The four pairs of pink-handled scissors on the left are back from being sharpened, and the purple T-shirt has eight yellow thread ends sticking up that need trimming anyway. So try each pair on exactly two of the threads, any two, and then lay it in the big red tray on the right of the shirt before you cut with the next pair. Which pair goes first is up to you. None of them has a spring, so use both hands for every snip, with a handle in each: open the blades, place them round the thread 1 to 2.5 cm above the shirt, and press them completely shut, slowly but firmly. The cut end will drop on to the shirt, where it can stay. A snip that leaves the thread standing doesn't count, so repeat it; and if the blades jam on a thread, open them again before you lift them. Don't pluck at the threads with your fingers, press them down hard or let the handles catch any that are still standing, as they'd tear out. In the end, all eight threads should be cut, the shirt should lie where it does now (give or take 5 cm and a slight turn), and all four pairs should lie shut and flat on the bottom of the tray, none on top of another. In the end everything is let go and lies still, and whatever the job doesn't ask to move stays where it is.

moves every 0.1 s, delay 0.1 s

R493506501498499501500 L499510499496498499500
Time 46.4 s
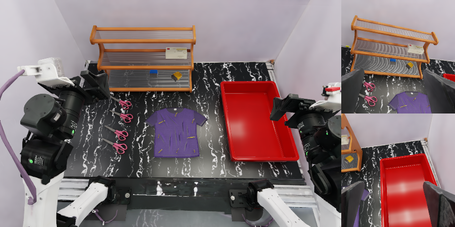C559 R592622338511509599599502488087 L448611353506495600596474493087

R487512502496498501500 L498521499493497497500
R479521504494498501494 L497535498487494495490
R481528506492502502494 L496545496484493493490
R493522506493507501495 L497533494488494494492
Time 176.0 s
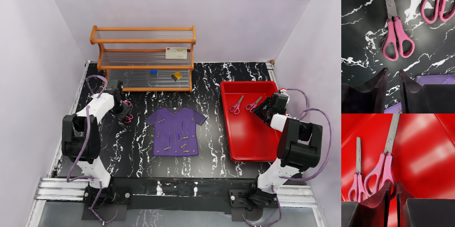C559 R615727395510564576580541455009 L447726381489596526557484581017

R503507505 L491509506501499503500
R503508504 L491510506501499503500
R503509503 L491510506501499503500
R503506502 L492509505501499503500
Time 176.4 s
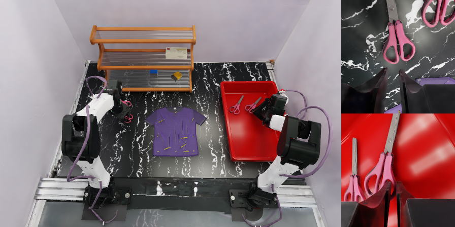C559 R615730395510563577580541456009 L446727382489596527556483581017

R503503502 L493507505501499503500
R503500502 L494506505501499503500
R503500502 L494505505500500503500
R502501502 L494505505500500503500
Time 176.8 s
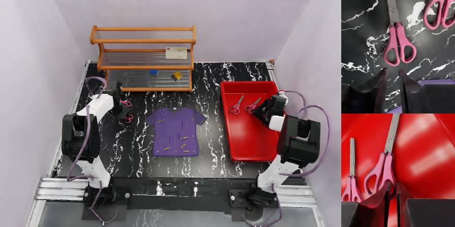C559 R615731395510563577580541456009 L446728382489596527555483582017

R502501501 L494505504500500503500
L495502504
L497498504
L499498502
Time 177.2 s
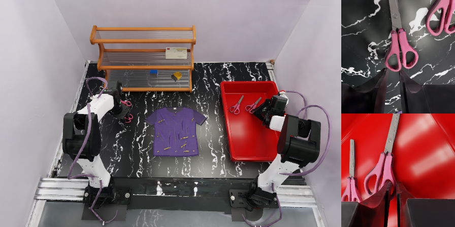C559 R616731396510562578580542456009 L445730383487596526555485582017

L500498501
L500498501
L500498501
L501498501
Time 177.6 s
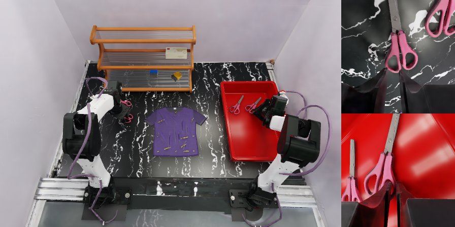C559 R616731396509562578580542457009 L444730383486595527555485582017

L501498501
L501498501
L501498501
L501498501
L501498501
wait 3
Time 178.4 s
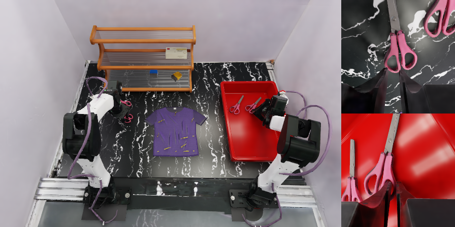C559 R616731396509562578580542457009 L444729383486595527556485582017

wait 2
R500500500500501500514 L499500499
R500500500499501500509 L497501498499499500500
R500499500499501500507 L497504497
R500501498 L497507497498499500500
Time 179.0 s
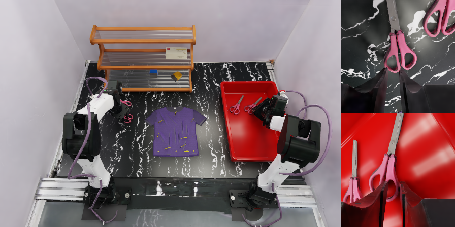C559 R616730396509561579580543458018 L444729383486595527556485582017

R502497497 L497511496496499500500
R503493495 L498515495495499500500
R506484492 L498518494494499500500
R508475488 L498518493494499500500
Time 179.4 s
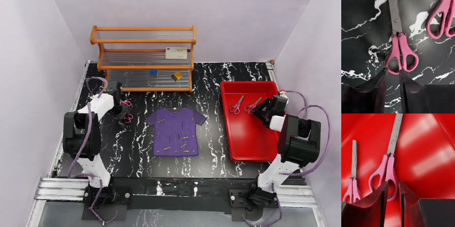C559 R616730396509562578580543457017 L444731383486596525555486582017

R508461487 L498515494495499500500
R506449490 L498514494495499500500
R503451496503498499500 L498511495496499500500
R498454500504498499500 L498510495497499500500
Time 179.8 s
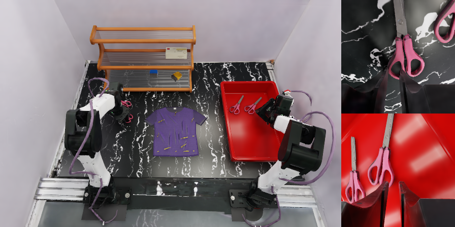C559 R618724391511564576578542453016 L444734382486597522555489583017

R494463500502498499500 L498508496
R491467499 L498507496
R491466501 L498507496497499500500
R493469503503498499500 L498507496
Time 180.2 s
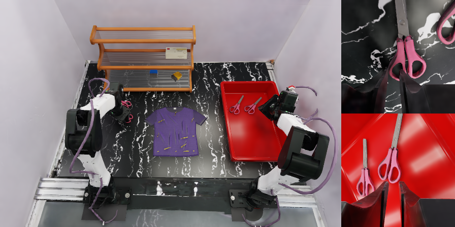C559 R618717391511565576578541453016 L444735382486597521555490583017

R493471503503498499500 L498507496
R494474503503499500500 L498506496
R494474503503499500500 L498505497
R494471505504499499500 L499504497
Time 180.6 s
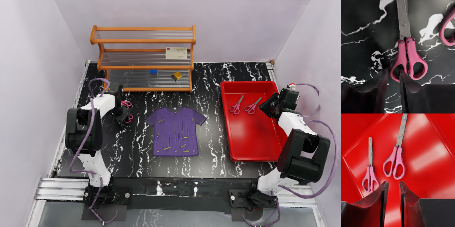C559 R617713390510566575579541454016 L444736382486597520555491583017

R494470505505499499500 L499504497
R494470505505500499500 L499504497
R495473505505500499500 L499504497
R497476505505500499500 L499504497
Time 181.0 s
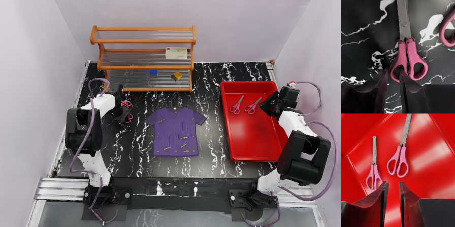C559 R615710390509566575579541455016 L444736382486597520555491583017

R498478505505500499500 L499504497
R499479505505500499500 L500504497
R499479505505501499500 L500504497
R499479505505501499500 L499504497
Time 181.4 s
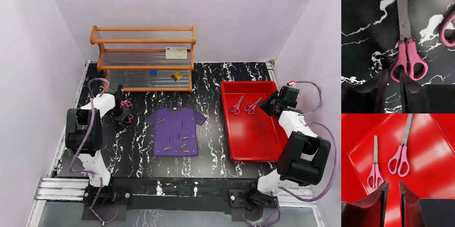C559 R615710390509566575579541455016 L444736382486597520555491583017

R499480505505500499500 L499504497
R499486504503500499500 L500503497
R499495502 L499504497
R499503500 L499504497
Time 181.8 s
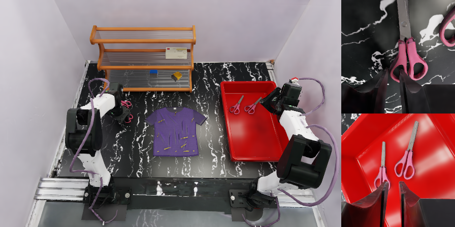C559 R615704392510562578580542457016 L444736382486597520555491583017

R499505499 L500504497
R500505499 L500504497
R501504499 L499504497
R500504500 L499504497
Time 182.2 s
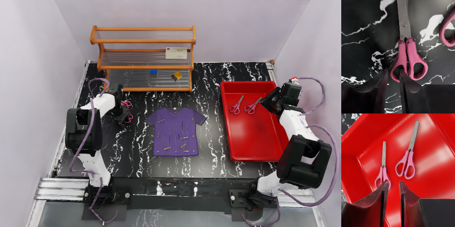C559 R615704392510562578580542456016 L444736382486597520555491583017

R500504500 L500504497
R500504500 L499504497
R500503500 L499504497
R500503500 L500504497
R500503500 L500504497
R500503500 L499502497499500501483
R500503500 L499501497499500501483
R500502500 L500501498499500501489
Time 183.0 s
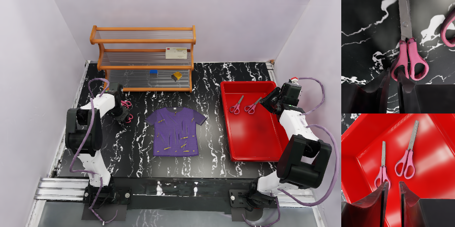C559 R615704392510562578580542456016 L444736381486597519555491583009

L500501498500500501494
L500501498500500501494
L500501498500500501494
L500501498
L500501498
hold
L500501498
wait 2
L500501498
hold
L499501498
R494500496 L499496498
R488500493500498501500 L499491498
R478499487500497501500 L499483498
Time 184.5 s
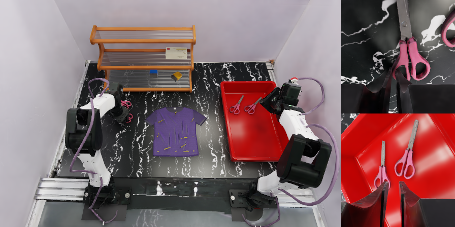C559 R614704392510563577580542456016 L444736381486597519555491583007

R471498481500496501500 L499474498
R464494475501496501500 L501463497500502500494
R461491473501496501500 L503453498501503500494
R470494477 L505452504504504499494
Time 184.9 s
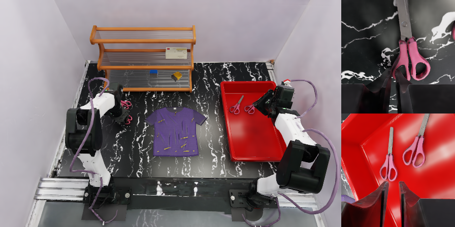C559 R605704388505563578582542460016 L443735378484598514555497584007

R470498476499498501500 L508451501506507498494
R469501474498498501500 L511453495506511498494
R465503470497497501500 L514454491505514498494
R462500469498496501500 L518458489505517497494
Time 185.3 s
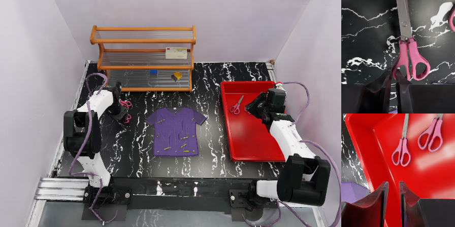C559 R594702383501562578583543465016 L443728376484598513557498582007

R463499470498497501500 L520464488505519496494
R464501470498498500500 L521468487505520495494
R477504477 L518474490505516495494
R478505476497500500500 L519479487503516495494
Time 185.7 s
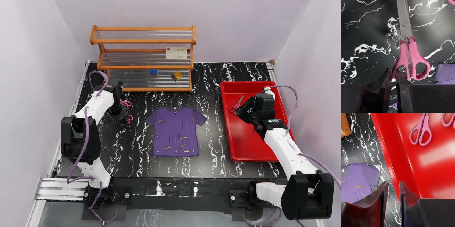C559 R580700376494561579585544472016 L446722372486598515568498573007

R478505476497500500500 L520481486503516495494
R470505472497499500500 L522483483502518495494
R477504477 L519482487503515495494
R479504477498500500500 L519481488504516494494
